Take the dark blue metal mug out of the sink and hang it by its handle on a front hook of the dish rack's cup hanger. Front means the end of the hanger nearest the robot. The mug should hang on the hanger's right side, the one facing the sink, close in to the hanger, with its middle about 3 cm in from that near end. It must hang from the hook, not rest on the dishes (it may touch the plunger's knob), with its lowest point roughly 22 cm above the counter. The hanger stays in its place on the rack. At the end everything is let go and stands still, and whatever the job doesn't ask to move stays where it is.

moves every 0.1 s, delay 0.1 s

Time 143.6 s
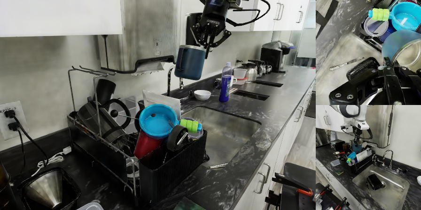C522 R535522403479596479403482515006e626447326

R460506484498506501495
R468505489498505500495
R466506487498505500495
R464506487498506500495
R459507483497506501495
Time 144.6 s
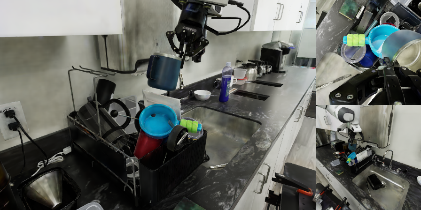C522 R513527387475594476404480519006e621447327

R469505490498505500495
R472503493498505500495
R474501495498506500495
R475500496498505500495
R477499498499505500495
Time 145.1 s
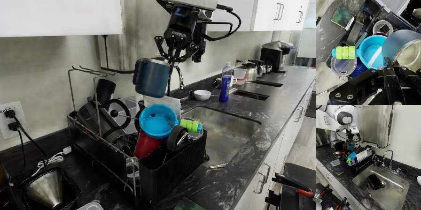C522 R505530381474593474404479520006e618448328

R479499499499505500495
R480498500499505500495
R481498500498505500495
R481498501498505500495
R481498501499505500495
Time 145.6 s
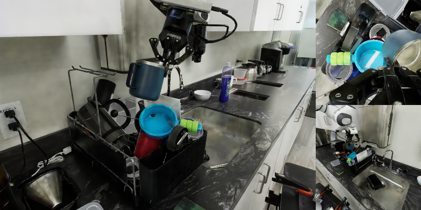C522 R501531378473593473405478521006e616448328

R483497503499504499495
R485497503499504499495
R486496505499504499495
R487495506499504499495
R488495506499504500495
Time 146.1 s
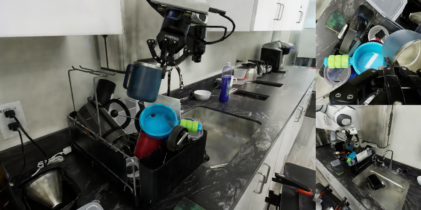C522 R500532377473592473405478521006e615448328

R488495506499504499495
R489496505499504499495
R492498504
R496499502
hold
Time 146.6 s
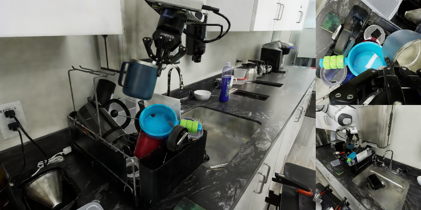C522 R496531378472592474406479525006e614448330

R503500500
R504499499
R505499499
R504499499
R504499499
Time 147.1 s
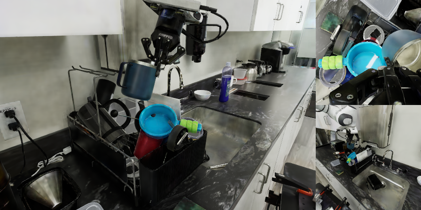C522 R496531378472592473406479525006e613448330

R504499500
R503499500
R503499500
R503499500
R503499500
R502500500
R502501500
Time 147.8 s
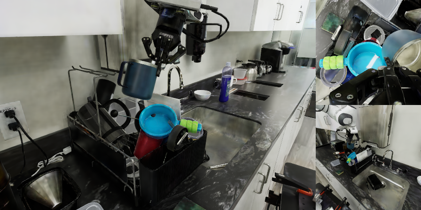C522 R496531378472592473406479525006e613448330

R502502500
R502502500
R501502500
R501502499
hold
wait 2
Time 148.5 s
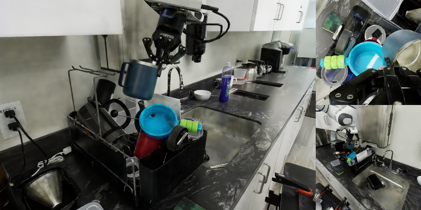C522 R497531378473592473405480525006e613448330

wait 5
R493503506
R486505511500502500495
R481506514499503500495
R477508517499504499495
R476507517499503499495
R477506517
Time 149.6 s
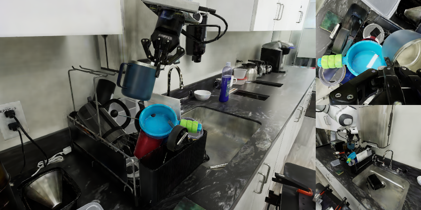C522 R495532380472592474406479526006e612449331

R479505516
R480503515
R478504517
R476505518498502500495
R474507520497502501495
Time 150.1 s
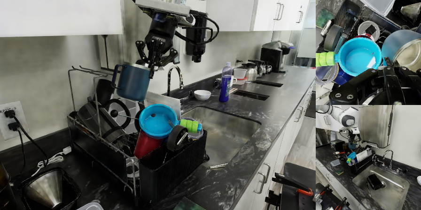C522 R491533383472592474406479527006e607450334

R472509521496502502495
R472515517491501506495
R472519513486501511495
R475522509484500515495
R479522508485500515495
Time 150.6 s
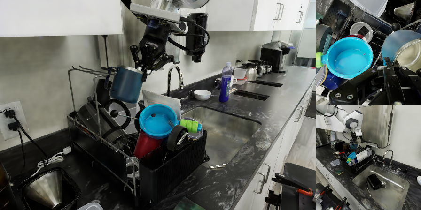C522 R485537386468589468407477530006e601453339

R482520507487500514495
R486514504491500511495
R487511501492500510495
R488508499492500509495
R488507498492500510495
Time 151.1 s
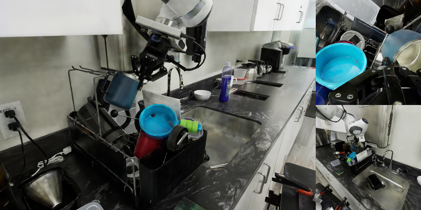C522 R481544387457579456411470534006e598455343

R489508499492500509495
R490509499492500509495
R491508499492500508495
R492506499494500507495
R494504500495500505495
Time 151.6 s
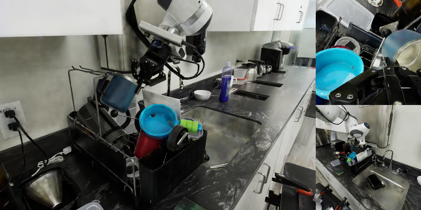C522 R479546386451573452413466536006e597456345

R495503500496500503495
R496502500497500503495
R496502500497500503495
R496502500497500503495
R496502501497499502495
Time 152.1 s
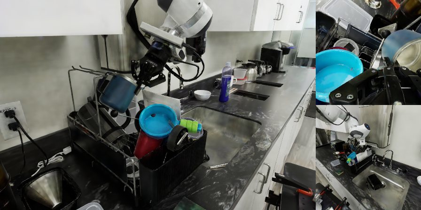C522 R479546386450571451414465537006e597456345

R497501501
R497500501
R497500502
R498500502
R498500502
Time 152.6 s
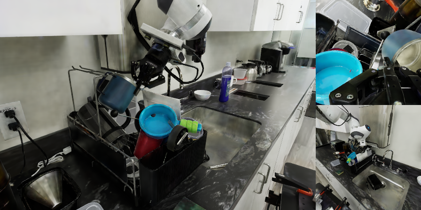C522 R478547386449569449414464537006e596457347

hold
hold
hold
hold
hold
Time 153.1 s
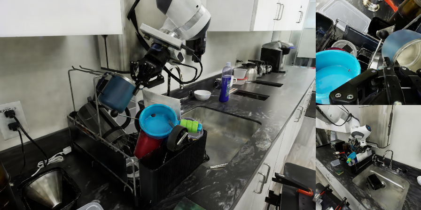C522 R478547387449569448414464537006e596457347

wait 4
R501500499500500500528
R501500499500500500528
R501500499500500500526
R502501499500501500516
R502502499500501499507
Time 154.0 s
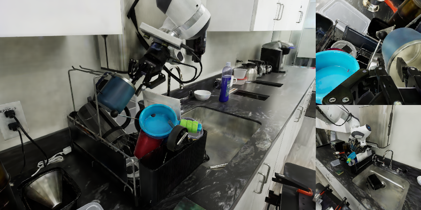C522 R477546387449569448414464537030e595457347

R502502499
R502502499
R502502499
R502502499
R502502499
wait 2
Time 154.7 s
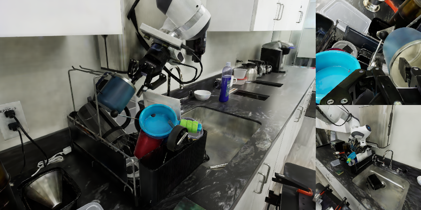C522 R478547386449569448414464537033e596457347

R506492506
R512483512
R519476516
R525471517
R536466510500499500529
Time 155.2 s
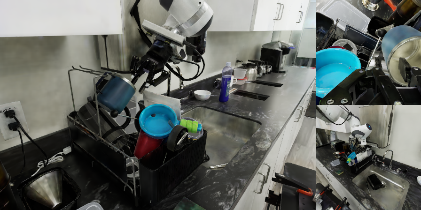C522 R480543389448569449415464538033e598456346

R545463502500499500529
R552463494500499500540
R557462488500499500540
R543473488500499499534
R528484490499499499525
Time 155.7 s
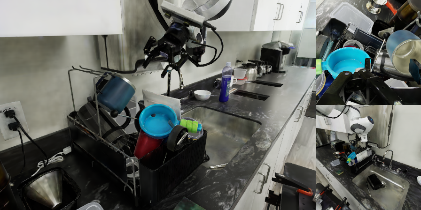C522 R495530391448569450415463538068e607452341

R514495493499499499516
R507502496499498499507
R504505498
R503504499
R501502501
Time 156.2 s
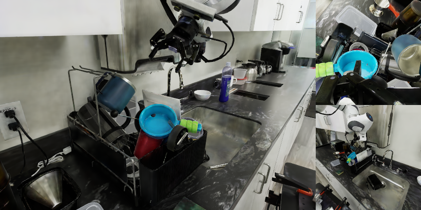C522 R500528389448569449415464538088e612450337

R500500502
R500500502
R499500503
R498500503
R498500502
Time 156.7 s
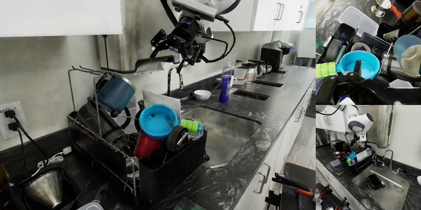C522 R501528389449569449414465538088e612450337

R497499502
R498499501
hold
hold
hold
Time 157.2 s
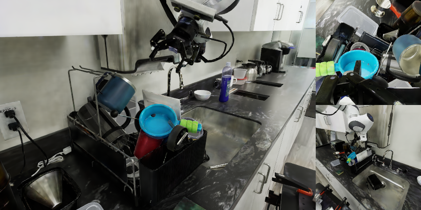C522 R500528389449569448414464537088e611450338

hold
hold
hold
hold
hold
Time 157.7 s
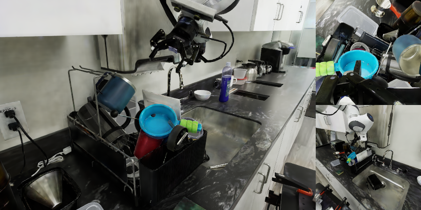C522 R500528389449569448414464537088e611450338

hold
hold
hold
hold
hold
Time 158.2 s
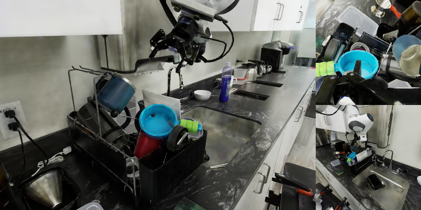C522 R500528389449569448414464537088e611450338

hold
hold
hold
hold
hold
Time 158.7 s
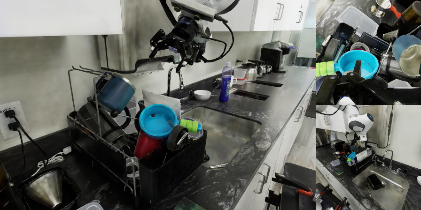C522 R500528389449569448414464537088e611450338

done
